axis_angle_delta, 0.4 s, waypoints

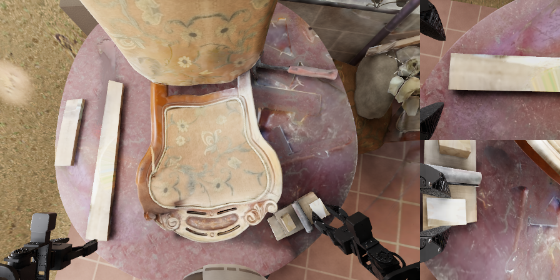R 201 -336 46, 45 24 -86, 47 -88 0, 44. L 102 482 101, 8 0 -100, -3 -100 -1, 92. Camera 302 5 890, 18 6 -98, 1 -100 -6

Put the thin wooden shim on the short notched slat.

right position: 0.0 0.0 -1.0; rotation: -0.33 -0.50 -0.80 0.1; gripper: 0.0
left position: 0.0 0.0 0.0; rotation: -0.44 0.68 0.58 0.1
